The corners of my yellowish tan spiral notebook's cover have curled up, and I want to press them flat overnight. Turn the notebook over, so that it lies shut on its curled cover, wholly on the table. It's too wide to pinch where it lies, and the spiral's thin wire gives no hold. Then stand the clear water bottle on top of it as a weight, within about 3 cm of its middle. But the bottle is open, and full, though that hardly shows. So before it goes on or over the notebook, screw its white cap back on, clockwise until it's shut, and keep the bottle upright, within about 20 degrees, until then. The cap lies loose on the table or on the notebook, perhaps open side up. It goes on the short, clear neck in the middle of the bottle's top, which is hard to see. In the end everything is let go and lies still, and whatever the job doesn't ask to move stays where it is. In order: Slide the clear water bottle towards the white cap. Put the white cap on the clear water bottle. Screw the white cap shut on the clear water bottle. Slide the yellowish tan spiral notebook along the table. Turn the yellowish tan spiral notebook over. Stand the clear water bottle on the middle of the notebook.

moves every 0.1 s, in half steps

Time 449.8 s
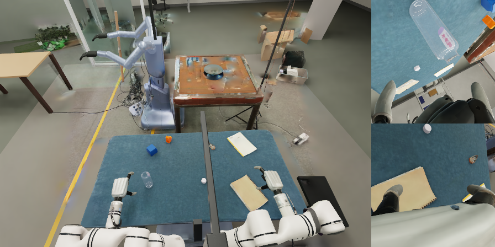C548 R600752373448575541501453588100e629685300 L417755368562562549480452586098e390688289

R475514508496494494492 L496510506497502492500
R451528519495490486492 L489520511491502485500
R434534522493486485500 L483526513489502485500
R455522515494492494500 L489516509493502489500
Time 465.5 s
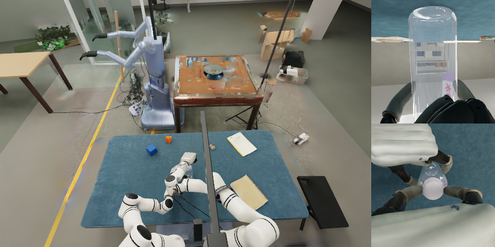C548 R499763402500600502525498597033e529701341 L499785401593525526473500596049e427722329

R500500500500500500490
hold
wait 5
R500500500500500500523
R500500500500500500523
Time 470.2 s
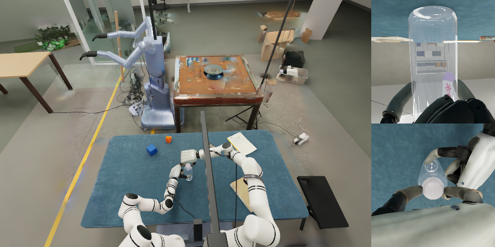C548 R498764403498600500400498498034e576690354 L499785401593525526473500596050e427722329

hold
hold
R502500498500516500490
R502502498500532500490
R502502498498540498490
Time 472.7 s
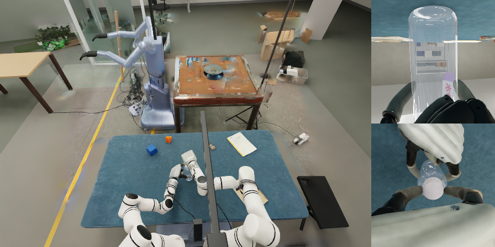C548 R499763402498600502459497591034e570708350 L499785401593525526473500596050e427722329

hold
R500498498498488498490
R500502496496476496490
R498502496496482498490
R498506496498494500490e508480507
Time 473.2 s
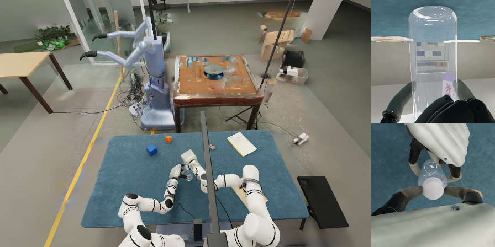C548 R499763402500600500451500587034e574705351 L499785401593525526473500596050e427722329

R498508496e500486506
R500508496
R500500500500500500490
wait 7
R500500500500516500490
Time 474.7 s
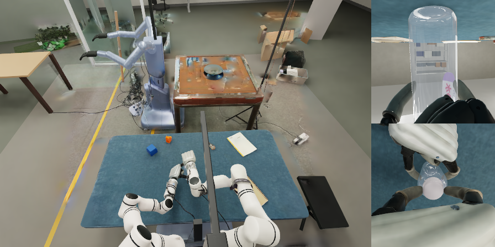C548 R498764403499600502476498597034e559704352 L498785402593525527472500596049e427722329

R500500500500500500490
R500500500500500500490 L504500498
L504500498
L504500498
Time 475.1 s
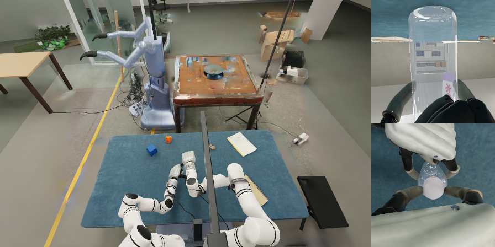C548 R498764403499600502478498598033e556701352 L498785402593525527472500596049e427722329

L502500498
hold
R500500500500500500526 L502500498500502498540
R500500500500500500526 L502500498500502498540
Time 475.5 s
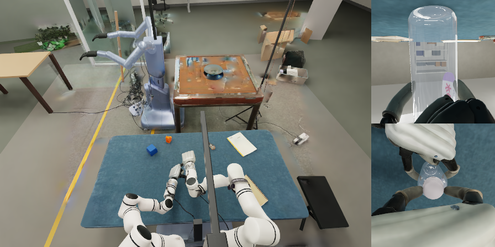C548 R498764403499600502479498598039e556701352 L499784402593524526473500596062e427722329

R500502500500500500521 L502500498500500500537
R500500502500500500506 L498504500500498502516
L498502500500500500508
hold
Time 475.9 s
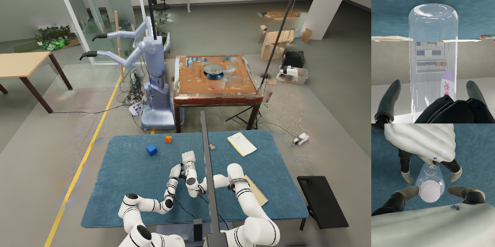C548 R498764403499600501479498598047e556701352 L499784401593524526473500596086e427722329

hold
hold
R504472500500500500506 L488500497
R506448498500500500506 L478498495
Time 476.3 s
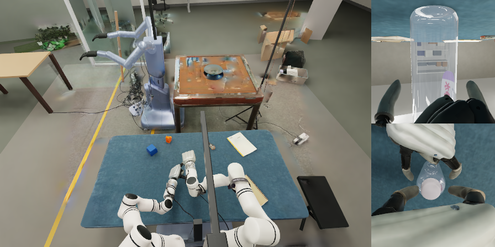C548 R499763402499600501478499598048e556701352 L498785401593524526473500596086e427722329

R534456500500502502506 L472496494500500500505
R560482496496504500505e549454513 L472494494500500500505
R554498498496504498500e535458510 L482496495
R552502499498502498500 L486498497
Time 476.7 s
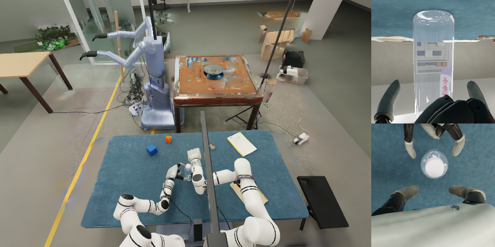C548 R508757402499600500480500598049e564693354 L493784400593524526473500596088e423720328

R561512494496502500500 L486496497
R576516495494504498500 L480496497
R546508497e534480500 L488498497
R546510497496502500500e532476498 L488498497500500500505
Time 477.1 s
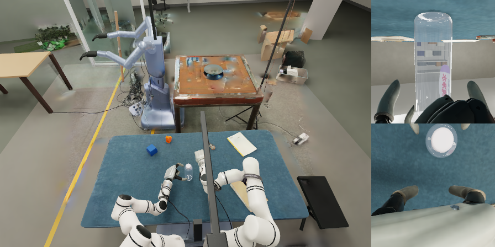C548 R519759401499600497482503598049e574691354 L491783399593524526473500596088e420719327

R558514496496502500500 L486496495500500500505
R578518495494506498500 L480496495
R546512497 L488498497
R544512497496502500500 L486498499
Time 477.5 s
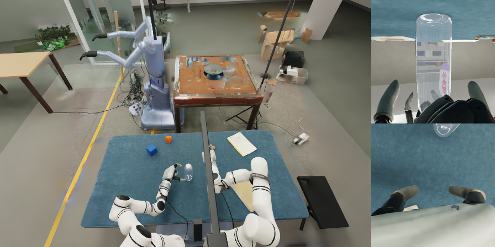C548 R530761401499600494485506599050e583689353 L488783398593525526473500596089e418718326

R557516494494502500500 L484496497
R578518495494506498500e553478484 L480496497
R546512497e529478490 L488498497
R548514497494504498500 L488498497500500500505
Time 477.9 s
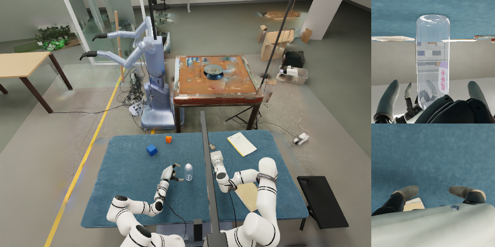C548 R541764400499600490487509599050e591686350 L485783398593525526473500596090e416717325

R557518494492504499500 L486496495500500500505
R577522493492506499500 L482496495
R546514495 L488496497
R546514497496504498500 L486496497
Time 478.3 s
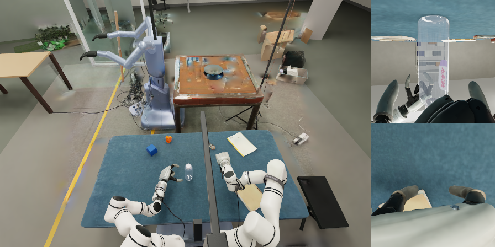C548 R552767400499599486490514599050e599684346 L483782397593525526473500596091e414716324

R556518496494504500500 L484492497
R576524495492508497500 L480492495
R548514497494504498500 L488494497
R544516497494504500500 L486496497
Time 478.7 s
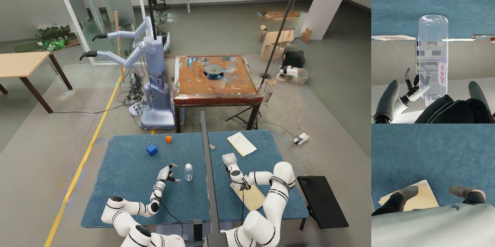C548 R563771399499598482493518598050e605683342 L480781396593525526473500596091e412714323

R556520496492504501500 L484492495
R578526495492508497500 L478492495
R548516495494506498500 L486494497
R546516495494504500505 L486494497
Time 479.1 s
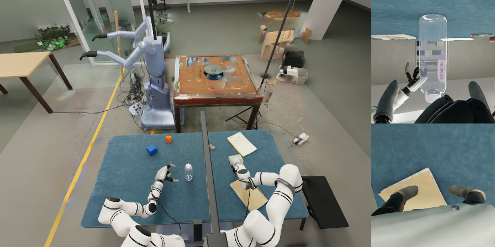C548 R573774398499597477497523597050e610681337 L477780395593525526473500596091e410712322

R556520496492504501505 L486492495
R578526495492508497500 L480492495
R546516497494506498500 L486496497
R544516495494506500500 L486494497
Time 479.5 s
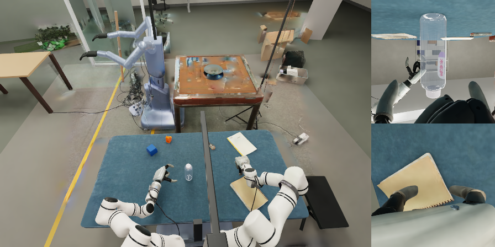C548 R584778398499596473500527596051e613680334 L474778394593525526473500596091e408711321

R554520496494504502500 L484492495
R577526493492508499500 L480492495
R548516495494506500500 L488496497
R544516495494504500500 L486494497
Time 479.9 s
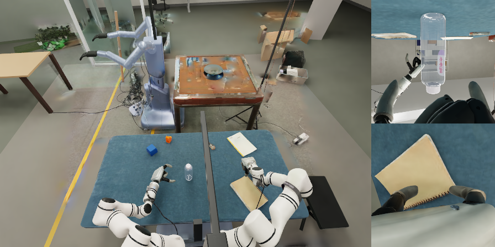C548 R595781397498595469504531595051e615680331 L471777394593525527473500596091e406709320

R556522496492504499500 L484492495
R573526493492508497500 L478492495
R552534495496506500500 L478490493
R530540496 L478490495
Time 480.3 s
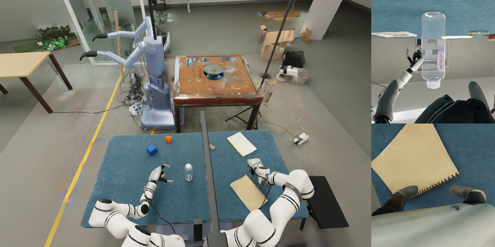C548 R606787397497594466507534594051e616681330 L467775393593525526473500596091e403706318

R518542495496500500500 L480492495
R510536497 L484494495
R502530498 L488496497
R498524498 L490496497
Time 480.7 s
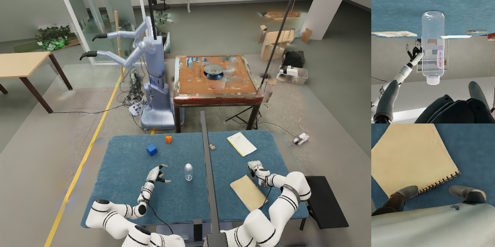C548 R608794396497593464507536593051e616686331 L464774392593525527473500596091e402704317

R498520498 L492496497
R498516500 L494496498
R498516498 L494496498
R500516500 L494498498
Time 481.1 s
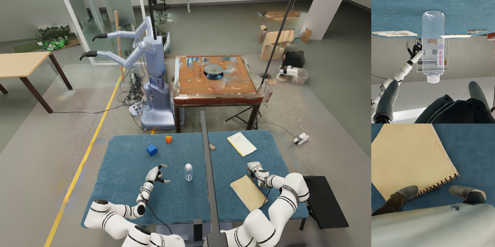C548 R608796396498593464507536593051e616689331 L463774391593525526473500596091e401703316

R498516498 L492498497
R498510500 L496498498
R500504500
hold
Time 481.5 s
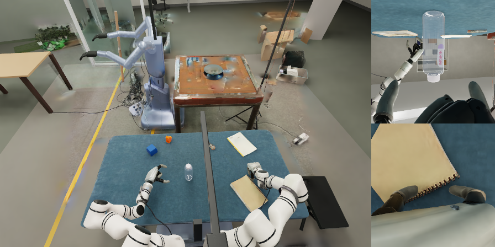C548 R608798396497593464507536593051e616691330 L463773391593525526473500596091e401703316

hold
hold
R502502498501492508500
R506502498503482516500
R516502499503478518500
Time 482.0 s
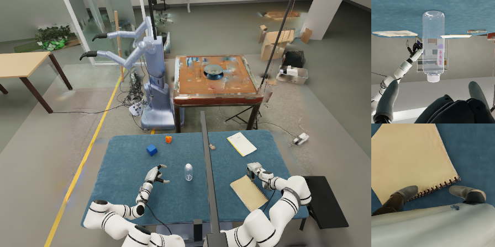C548 R608799396494593465499535594051e618691328 L463773391593525526473500596091e401703316

R516500501503478518500
R514502499503478518500
R514502497503478518500
R508504497501488510500
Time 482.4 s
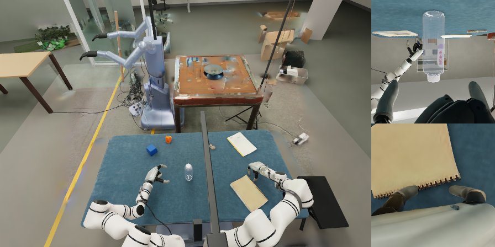C548 R611799396487593466479531593051e619693325 L463773391593525526473500596091e401703316

R502502496
R496502498
hold
hold
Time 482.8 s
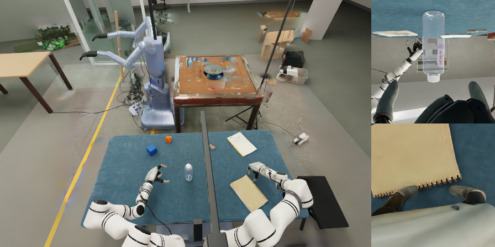C548 R611799396487593466478531592051e619693326 L463773391593525526473500596091e401703316

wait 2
Re491488515
Re477472539
Re464466552
Re454468559
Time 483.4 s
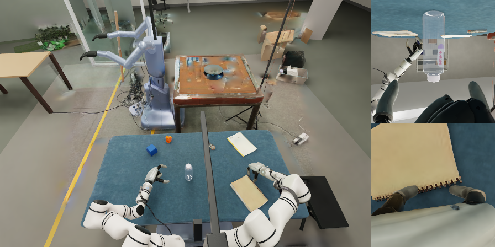C548 R610799396485593466478531593051e617690330 L463773391593525526473500596091e401703316

R510496501e443470566
R514494507502498494500
R517492509503496492500
R514494505502496494500e485492515
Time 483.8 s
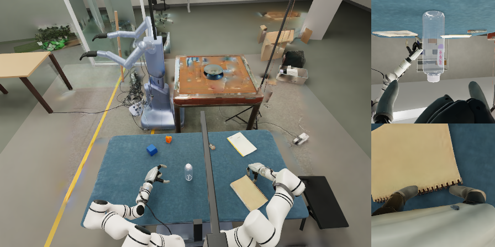C548 R609800395484592465478531592051e611687336 L463773391593525526473500596091e401703316

R514494507502496494500e485494515
R514494507502498494500
R514494507502498494500
R514494507502498494500
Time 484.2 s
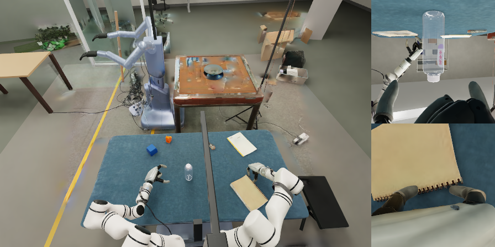C548 R610799395485592465478531592051e610687337 L463773391593525526473500596091e401703316

R510496507
R506496504
R504498502
hold
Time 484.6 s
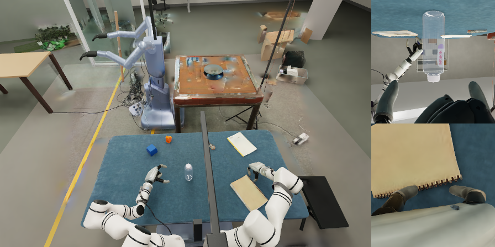C548 R611799396486593465478531592051e610687338 L463773391593525526473500596091e401703316

hold
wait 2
R500504500
R500506500
R500508500
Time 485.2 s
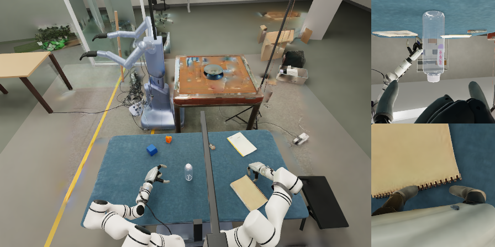C548 R611799396486593466478531592051e610687338 L463773391593525526473500596091e401703316

R500508498
R500510498
R502510498
R502508498
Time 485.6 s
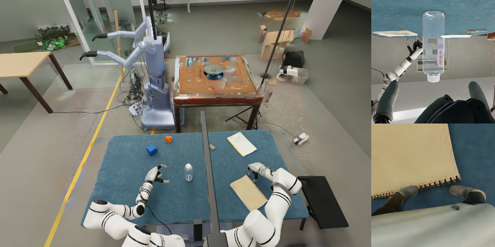C548 R611801396486593466478531593051e609689338 L463773391593525526473500596092e401703316

R502508498
R500510498
R500510498
R500510498
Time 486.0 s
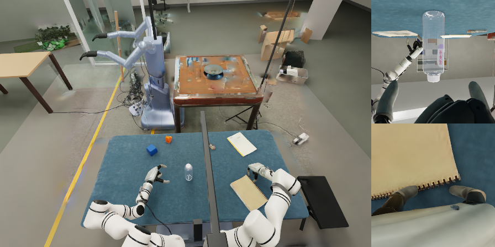C548 R611802397486593466478531593051e609690338 L463773391593525526473500596092e401703316

R500510496
R500500500
R500500500500500500500
R500498498
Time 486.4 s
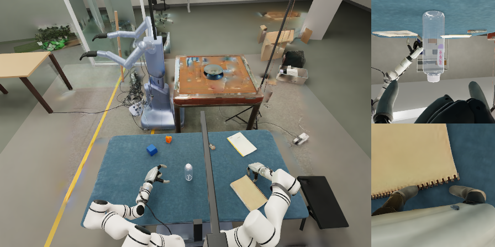C548 R611802397487593466478530593051e609690338 L463773391593525526473500596092e401703316

hold
hold
hold
hold
R491500491
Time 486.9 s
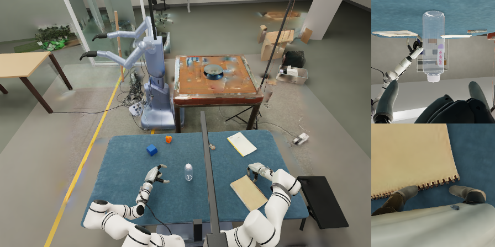C548 R611802397486593466478530593051e609690338 L463773391593525526473500596092e401703316

R481498483
R472498476
R470498474
R460498463498506500500
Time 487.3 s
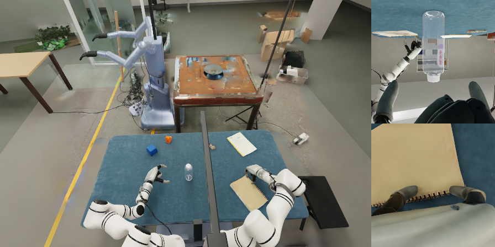C548 R607802393488593467477530593051e612687335 L463773391593525526473500596092e401703316

R455498455498508500500
R447500446496512504500
R451500447498510502500
R453498447498508502500
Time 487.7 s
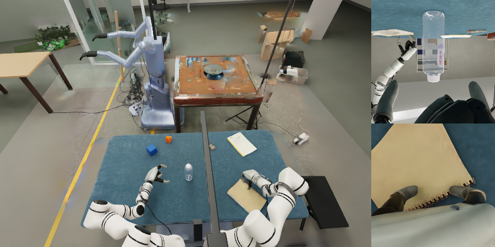C548 R598802384488594467482531593051e613683335 L463773391593525526473500596092e401703316

R455500447498508500500
R474500468
R476500470
R478500468498502498500
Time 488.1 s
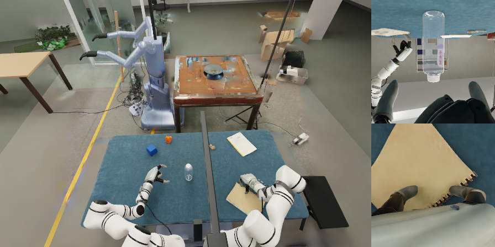C548 R592801375488593467486532594051e610682337 L463773391593525526473500596092e401703316

R474502464498504498500
R482502477
R487502481
R489500481498502500500
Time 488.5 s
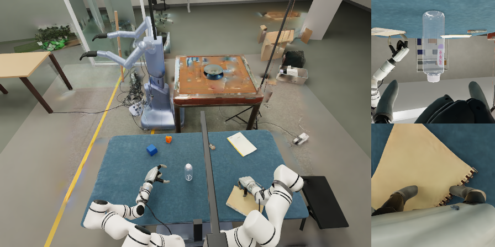C548 R589801371488593467488532594051e609682339 L463773391593525526473500596092e401703316

R487502479
R487502481
R489502483
R491502485500502500500
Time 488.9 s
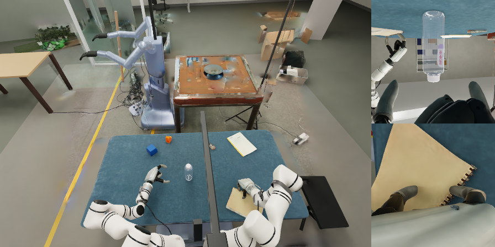C548 R586801368488593466489532594051e608683339 L463773391593525526473500596092e401703316

R491502485
R491502485
R495502490
R498502494
